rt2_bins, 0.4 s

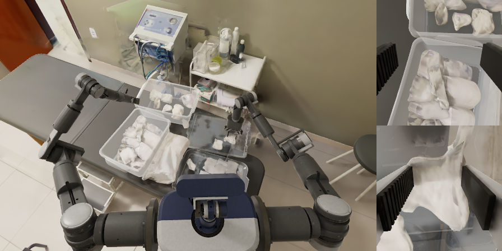R 602 -229 50, 2 -4 -100, -38 -93 3, 47. L 662 344 352, 55 -15 -82, -28 -96 -1, 73. Camera -134 47 1276, 56 0 -83, -3 -100 -2

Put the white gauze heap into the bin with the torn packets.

0 129 128 129 128 128 128 119 128 128 128 128 128 128 0
